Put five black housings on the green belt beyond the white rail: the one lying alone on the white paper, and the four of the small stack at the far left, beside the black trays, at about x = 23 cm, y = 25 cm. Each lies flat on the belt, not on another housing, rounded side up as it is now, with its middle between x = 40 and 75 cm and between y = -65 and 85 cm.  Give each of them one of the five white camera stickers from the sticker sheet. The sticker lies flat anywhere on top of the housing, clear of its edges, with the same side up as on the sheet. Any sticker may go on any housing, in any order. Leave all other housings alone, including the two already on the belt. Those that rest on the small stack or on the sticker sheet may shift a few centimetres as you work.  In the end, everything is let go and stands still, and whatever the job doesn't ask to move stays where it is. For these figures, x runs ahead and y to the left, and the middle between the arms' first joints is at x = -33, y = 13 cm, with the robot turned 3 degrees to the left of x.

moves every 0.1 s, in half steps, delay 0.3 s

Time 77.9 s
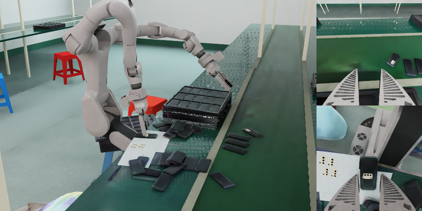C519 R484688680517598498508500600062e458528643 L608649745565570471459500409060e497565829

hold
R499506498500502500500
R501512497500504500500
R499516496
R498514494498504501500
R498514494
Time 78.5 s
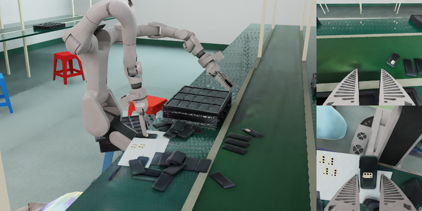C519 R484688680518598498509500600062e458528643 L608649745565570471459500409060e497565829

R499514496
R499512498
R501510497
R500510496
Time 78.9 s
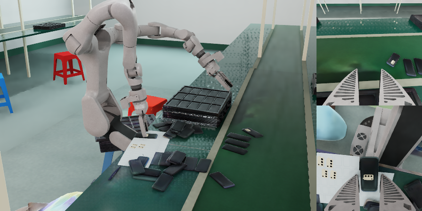C519 R484691679518598497511501599062e459530643 L608649745565570471459500409060e497565829

R500508496
R499504498
R502502499500500500495
R502502499500500500495
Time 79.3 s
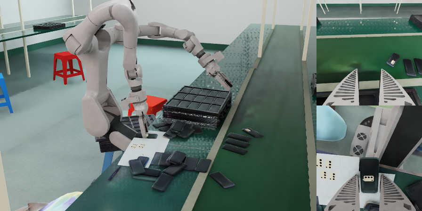C519 R484692679517598497512501599062e460531643 L608649745565570471459500409060e497565829

R500502500500500500492
R497502499500500500492
R500502500500500500492
R498500501500500500492
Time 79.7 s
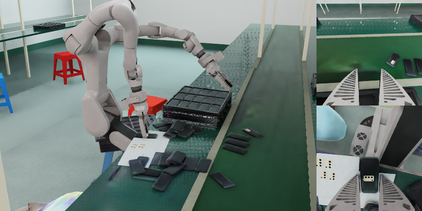C519 R484692679517598497512501599055e461531643 L608649745565570471459500409060e497565829

R498500501500500500492
R498500501500500500495
R498500501500500500495
R498500501500500500506
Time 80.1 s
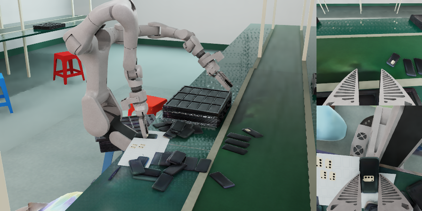C519 R484692678518598497512501599049e461531643 L608649745565570471459500409060e497565829

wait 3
R497490497
R495480491499502498500
R507466485
R522458479500504494500
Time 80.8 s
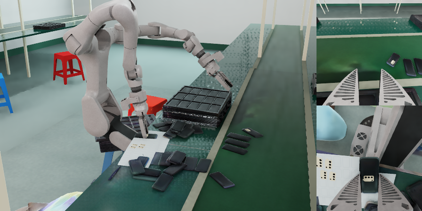C519 R484692679517598497512501599049e460531643 L608649745565570471459500409060e497565829

R542458469499506492500
R556460466499506492500
R550470475500504494500
R556480473498504494500
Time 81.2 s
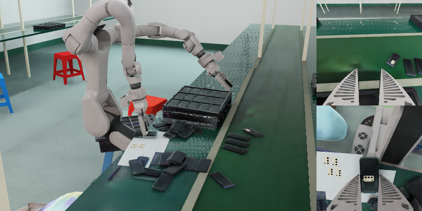C519 R484687676519598496514501599049e456526642 L608649745565570471459500409060e497565829

R564490465497506493500
R572492458499506492500e495512474
R546496474e495514474
R545498472499504496500
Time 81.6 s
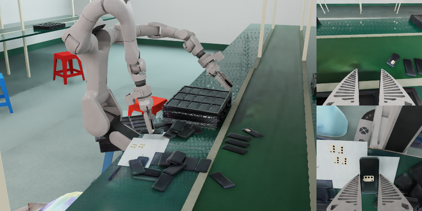C519 R494682670522597495517502599049e452523640 L608649745565570471459500409060e497565829

R557496464498506494500
R567496456497506493500
R546498470499504496500e498518477
R547498472499504496500e498522473
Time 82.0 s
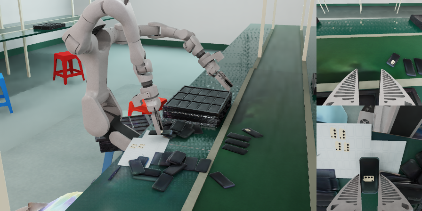C519 R505681664526596494519501598049e452525636 L608649745565570471459500409060e497565829

R558496467500506494500
R567496462500506494500
R545498472
R547500472499504496500e502526478
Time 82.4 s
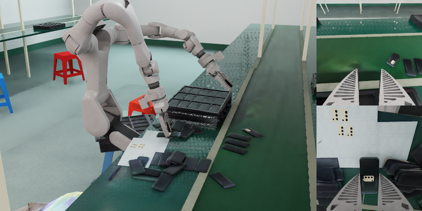C519 R515681657529595491523502597049e452529633 L608649745565570471459500409060e497565829

R558500465498504494500e503534473
R567500462499506492500
R546500474500504496500
R548500475499504496500
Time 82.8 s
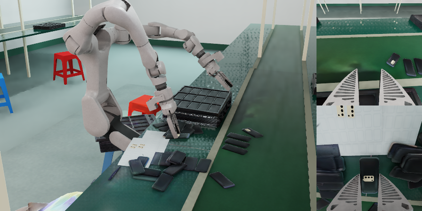C519 R527681650532594489526502597049e454533630 L608649745565570471459500409060e497565829

R560500471498504494500e509538484
R569502468500506494500e510546481
R543506471500506496500
R546504474499504496500
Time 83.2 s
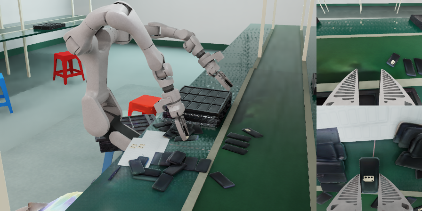C519 R536681645535593488528502596049e455538628 L608649745565570471459500409060e497565829

R562502470498504494500
R572504469498506494500e518546496
R546504480e510538492
R543508473499504496500
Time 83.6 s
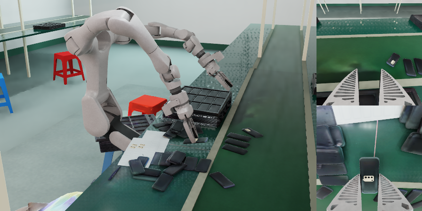C519 R547681639537592486531502595049e457544627 L608649745565570471459500409060e497565829

R559506469498504494500
R570506469500506494500
R547506482
R547508482500504496500
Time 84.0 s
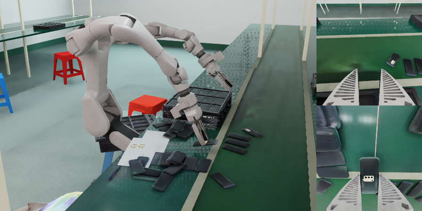C519 R560682633540590483534502594049e461553627 L608649745565570471459500409060e497565829

R560506477500504494500
R567508473500506494500
R541508484
R540510487500504496500
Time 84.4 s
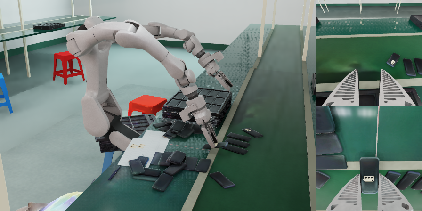C519 R569683629543588482537502593049e464559629 L608649745565570471459500409060e497565829

R555510481500504496500
R547518484
R531528492
R517530500
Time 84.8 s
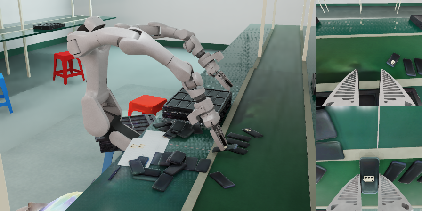C519 R579684624545587479539501592049e468568632 L608649745565570471459500409060e497565829

R508528503
R501524504
R501522502
R501516502
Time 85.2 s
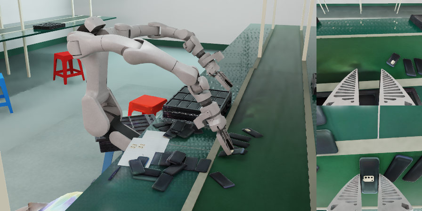C519 R585689622546587479540501592049e471579637 L608649745565570471459500409060e497565829

R498512501
R500504500500500500518
R500502500500500500520
R502500499500500500511
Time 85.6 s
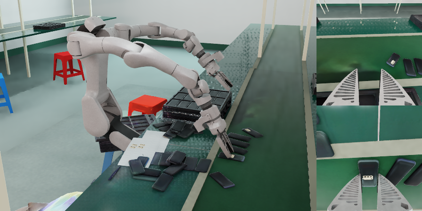C519 R585692622546587479540501592045e471583638 L608649745565570471459500409060e497565829

R503498497
hold
hold
hold
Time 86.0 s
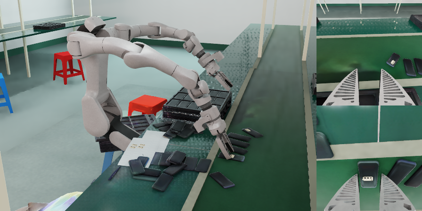C519 R585693622545587479540501592062e471583638 L608649745565570471459500409060e497565829

R500486500
R498474501
R501458497
R505448496
R506464498
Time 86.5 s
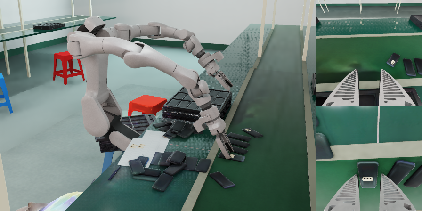C519 R585692623545587480539501592062e471582638 L608649745565570471459500409060e497565829

R504482500e495494491
R501494502e495502493
R496502495
R497504497
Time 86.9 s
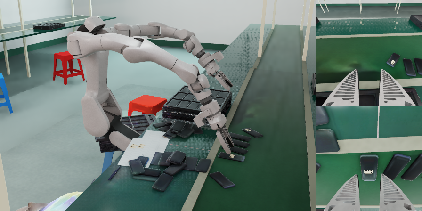C519 R586685623546586480539501592062e471577636 L608649745565570471459500409060e497565829

hold
hold
hold
hold
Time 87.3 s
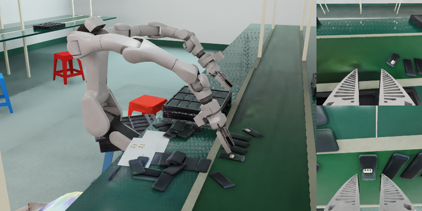C519 R585685623546587480540501592062e470577635 L608649745565570471459500409060e497565829

hold
R473494508504512500495
R446488516508522503495
R439476519511528502492
R442474516511528500492
R440478516510528503492
R438480517510528503492
